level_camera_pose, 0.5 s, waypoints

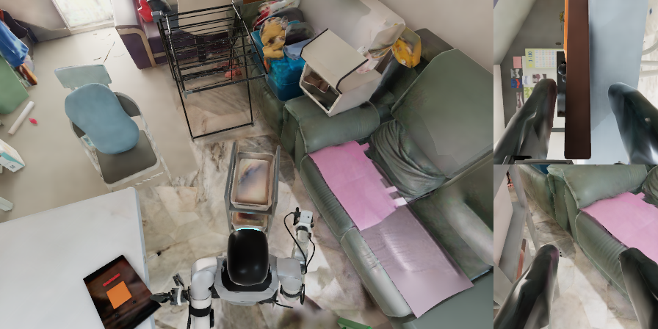R 263 1122 459, 22 35 91, 97 0 -24, 44. L -357 1197 119, -100 3 -2, 3 100 -1, 38. Camera 1941, 1 84 53, 100 -1 0
R566781365522535591597500476044 L411799280400503498503600499038

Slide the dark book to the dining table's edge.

R566781365523535591597500476045 L408799280400502499502600499000
